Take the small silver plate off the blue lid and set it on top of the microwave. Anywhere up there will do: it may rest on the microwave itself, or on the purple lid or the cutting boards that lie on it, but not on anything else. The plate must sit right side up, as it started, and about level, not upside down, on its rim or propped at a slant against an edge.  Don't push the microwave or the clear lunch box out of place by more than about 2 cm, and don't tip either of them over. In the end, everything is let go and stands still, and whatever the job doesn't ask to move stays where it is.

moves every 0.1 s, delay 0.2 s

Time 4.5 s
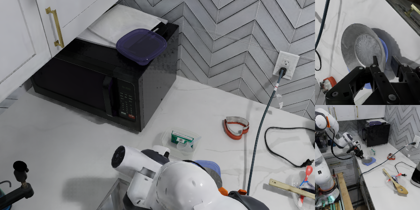C546 R528769409564575515427566483030e527649310

R504503503499501501470
R504503503499501501474
R503502503499501500484
R502502503499500500493
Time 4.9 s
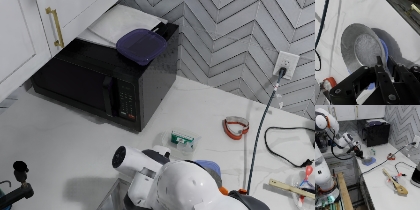C546 R529770409564575515426566483007e528649311

R500501502499500500495
R500501502499500500495
R499501502499500500495
R499501501
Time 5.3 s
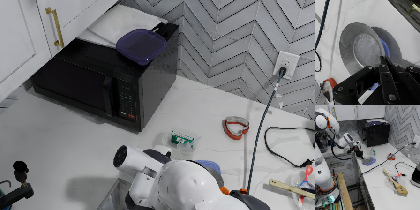C546 R529770409564575514426566484005e528649311

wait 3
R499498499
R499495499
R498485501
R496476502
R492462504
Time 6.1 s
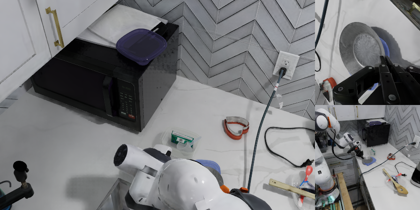C546 R529770410564576514426565483005e528649312

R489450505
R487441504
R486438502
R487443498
